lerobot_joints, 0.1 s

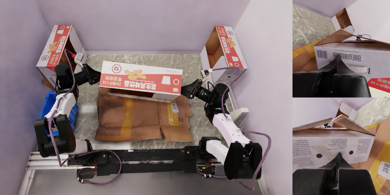R joints -2 57 24 31 -56 63, 262 -162 247, 60 80 -1, 38 -29 -88, 0. L joints 9 79 47 22 67 -46, 341 199 261, 54 -84 -6, -45 -35 82, 0. Camera -191 45 943, 50 -6 -86, -5 -100 4
{"right_j1.pos": -2.4, "right_j2.pos": 56.8, "right_j3.pos": 24.3, "right_j4.pos": 31.1, "right_j5.pos": -55.7, "right_j6.pos": 62.5, "right_grip.pos": 0, "left_j1.pos": 9.4, "left_j2.pos": 78.8, "left_j3.pos": 46.7, "left_j4.pos": 21.7, "left_j5.pos": 67.0, "left_j6.pos": -46.1, "left_grip.pos": 0}

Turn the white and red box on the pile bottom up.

{"right_j1.pos": -3.2, "right_j2.pos": 56.4, "right_j3.pos": 27.5, "right_j4.pos": 29.5, "right_j5.pos": -62.1, "right_j6.pos": 49.9, "right_grip.pos": 0, "left_j1.pos": 6.7, "left_j2.pos": 74.0, "left_j3.pos": 46.8, "left_j4.pos": 16.3, "left_j5.pos": 66.4, "left_j6.pos": -31.2, "left_grip.pos": 0}
